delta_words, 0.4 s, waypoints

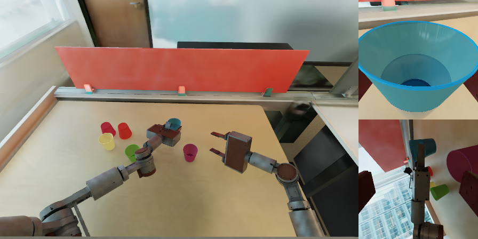R 158 639 456, -71 30 64, 0 91 -42, 78. L -30 723 622, 41 40 82, 90 -5 -42, 72. Base. Camera 831, 0 73 68, 100 0 0

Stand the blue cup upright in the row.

R tipaway 0 close 1 L right 2 down 19 away 14 tipaway 6 cw 3 tipleft 1 close 40 B500500500
